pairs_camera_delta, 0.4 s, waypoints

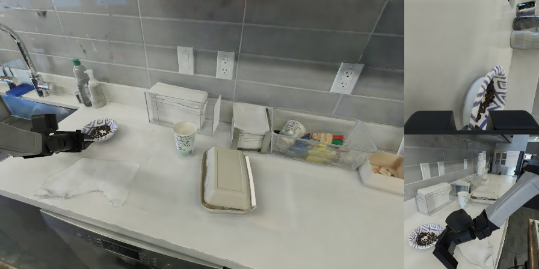R -430 20 825, -1 -7 100, 3 -100 -7, 8. Camera 564, 2 -79 -62

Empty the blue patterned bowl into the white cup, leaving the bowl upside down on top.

position x=+4 y=-49 z=-69 rotation rx=+0.9 ry=+0.1 rz=+0.1 grip=-2
